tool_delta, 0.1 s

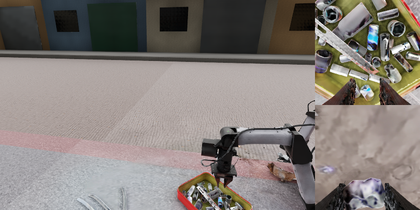R 934 905 1073, -2 100 2, 95 2 30, 41. L 287 626 663, 1 100 -1, 98 -1 -17, 27. Camera 1063, 0 35 94, 100 0 0

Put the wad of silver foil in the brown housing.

R499489421498498510459 L500500500500500500499
